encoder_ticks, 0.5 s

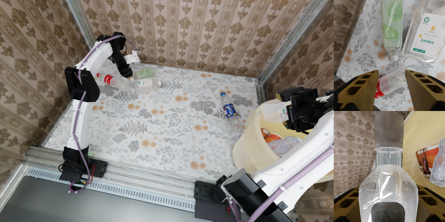R joints -45 75 105 -91 -33 27, 238 -400 360, 66 11 -74, -64 -44 -63, 54. L joints -7 142 142 -73 4 49, 540 261 107, 27 -8 -96, -77 -61 -17, 54. Camera -92 -100 751, 53 10 -84, 19 -98 0
1535,2899,3239,1018,1675,2358,54,1970,3662,3658,1221,2094,2607,54

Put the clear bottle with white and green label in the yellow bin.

1451,2977,3200,1040,1701,2539,14,1970,3662,3658,1221,2094,2607,53
